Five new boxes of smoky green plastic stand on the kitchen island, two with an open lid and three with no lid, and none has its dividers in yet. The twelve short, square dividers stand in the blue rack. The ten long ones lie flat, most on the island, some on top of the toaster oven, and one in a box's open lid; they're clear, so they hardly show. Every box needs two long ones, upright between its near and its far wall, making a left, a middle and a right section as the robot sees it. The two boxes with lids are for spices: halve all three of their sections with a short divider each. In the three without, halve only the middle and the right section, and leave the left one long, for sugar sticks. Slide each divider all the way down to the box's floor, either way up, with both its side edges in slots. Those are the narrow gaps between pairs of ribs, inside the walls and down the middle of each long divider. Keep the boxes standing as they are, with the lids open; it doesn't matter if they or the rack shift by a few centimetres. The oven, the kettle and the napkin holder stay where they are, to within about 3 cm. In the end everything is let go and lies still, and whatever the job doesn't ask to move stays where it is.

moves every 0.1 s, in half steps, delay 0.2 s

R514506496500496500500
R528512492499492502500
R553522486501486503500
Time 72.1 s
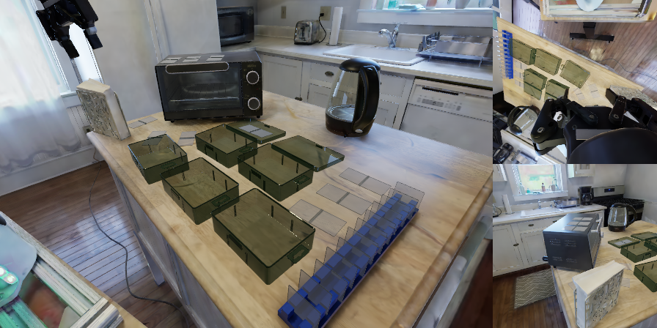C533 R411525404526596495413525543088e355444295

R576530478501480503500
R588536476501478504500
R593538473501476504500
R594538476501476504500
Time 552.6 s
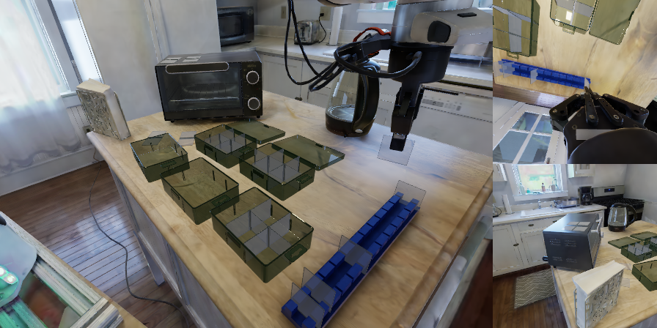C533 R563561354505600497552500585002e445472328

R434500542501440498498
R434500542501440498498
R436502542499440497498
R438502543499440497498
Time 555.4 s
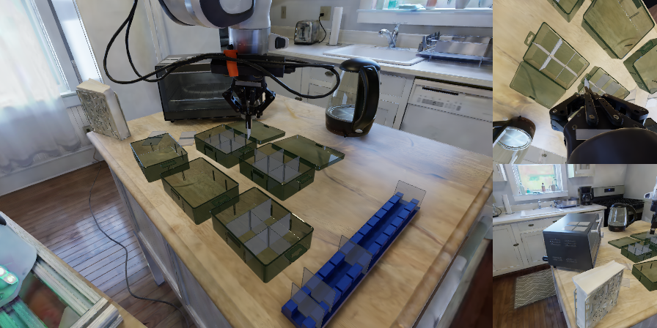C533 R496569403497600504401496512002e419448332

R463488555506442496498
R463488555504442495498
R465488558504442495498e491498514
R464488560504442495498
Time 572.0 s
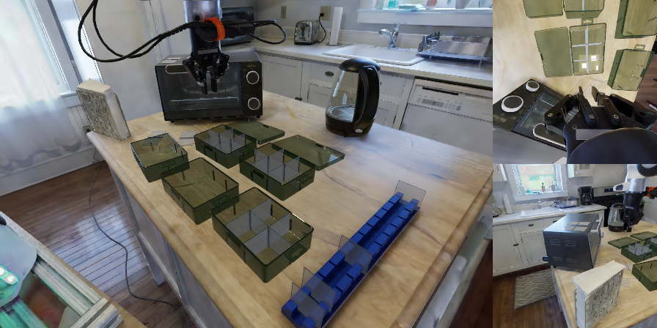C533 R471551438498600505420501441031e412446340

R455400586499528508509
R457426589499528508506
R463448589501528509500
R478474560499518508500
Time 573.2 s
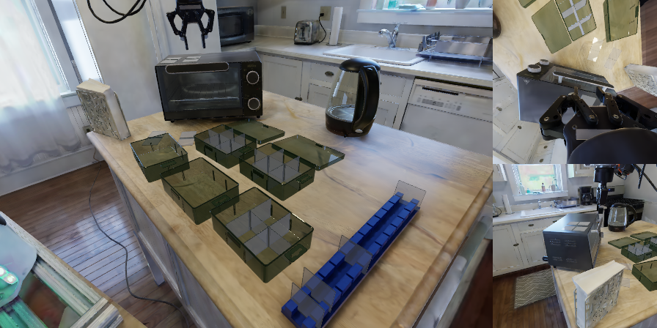C533 R459532472500600508403502474054e416454356

R479498573496520505506
R480500575499522504506
R481498578499524504500
R482500568499520504500
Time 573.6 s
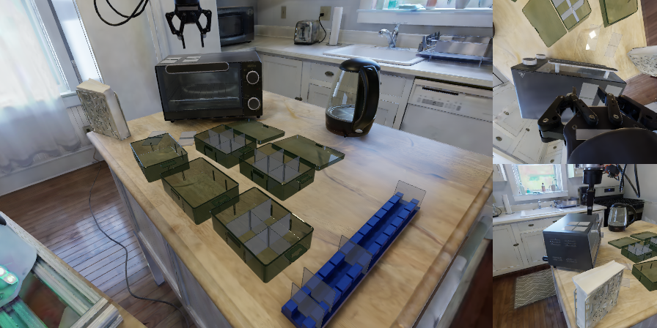C533 R455532483501600508401502485060e417460365

R485500560496516505505
R490498549496514505505
R492496544496512505500
R493496535499512504500
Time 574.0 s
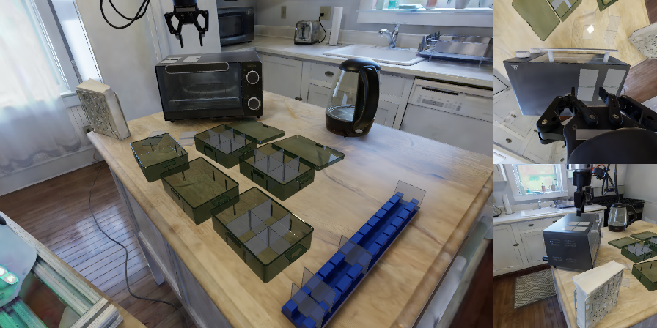C533 R452533493502600508400502495066e417466373

R495496530499510504500
R495494523497508503500
R494494519497506503500
R494494519497506503500
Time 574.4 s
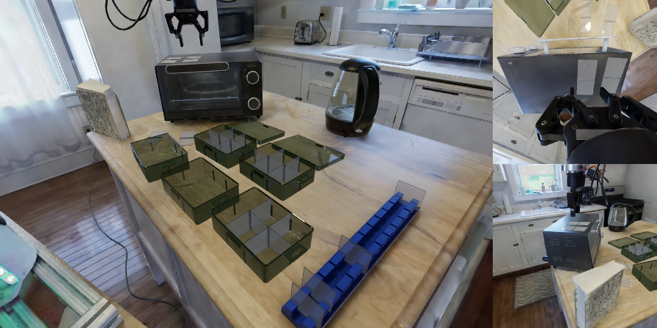C533 R452534498502600508400502500066e416471378

R493494517497506503500
R494494513497504503500
R496494507
R497494501
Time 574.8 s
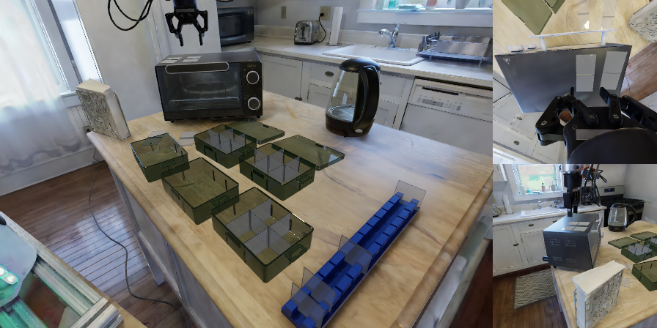C533 R451534501502600508400502503066e415474381

R499494497
R499494496
R499494497
R498496499
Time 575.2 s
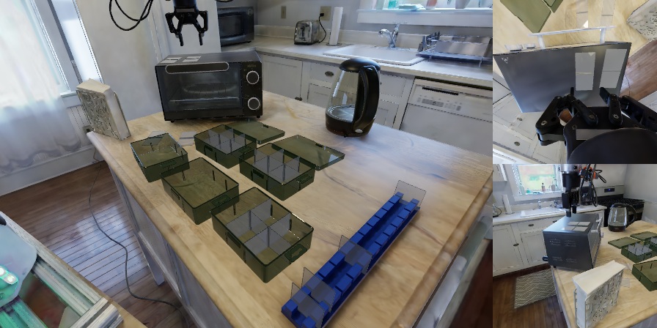C533 R451534501502600507400501504066e415476383

hold
hold
hold
hold
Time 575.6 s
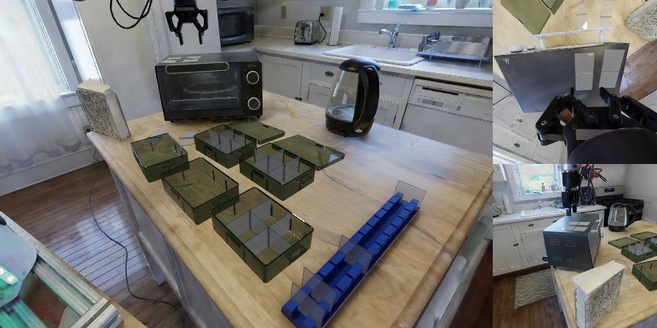C533 R451533501501600507400501504066e414477384

hold
hold
R499510496497498501500
R500522494493498502500
R499534491491496501500
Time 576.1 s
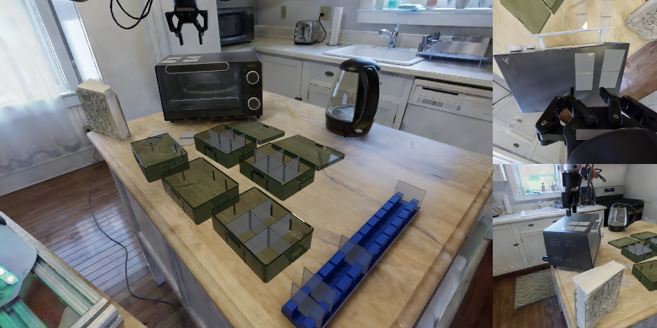C533 R451533501501600507400501504066e414478384

R499542496491496501500
R501540498492498499500
R502528501494498500500
R504522501
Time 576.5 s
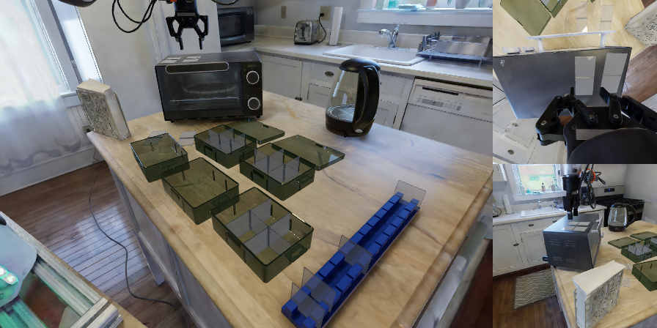C533 R450539499500600502400500502066e414480385

R506518502
R506516502
R506516502
R506516502
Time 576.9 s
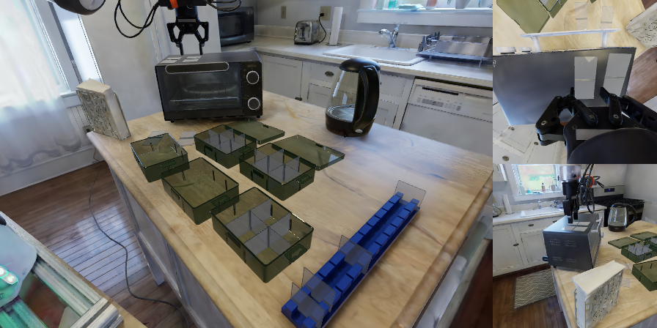C533 R450542499499600500400499501066e414482387

R506518502
R506516502
R506512502
R507508504
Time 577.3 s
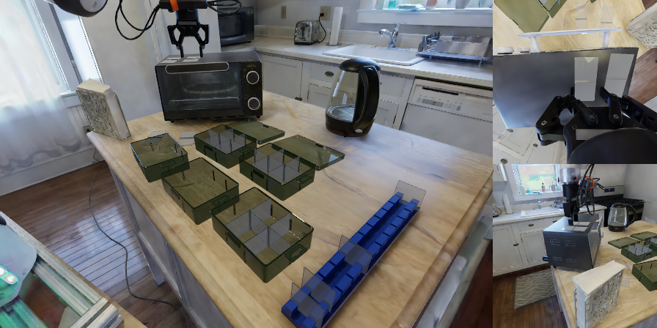C533 R450544499498600499400498501066e414483387

R507506504
R507506504
R507506504
R504506501
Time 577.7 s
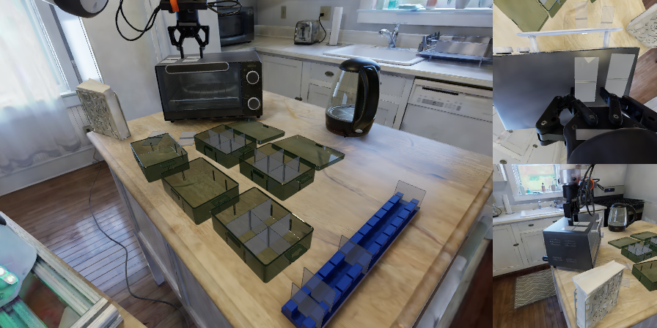C533 R450544499499600499400499501066e414483387

R503504499
R501500496
R500500494
R500500494498502499474
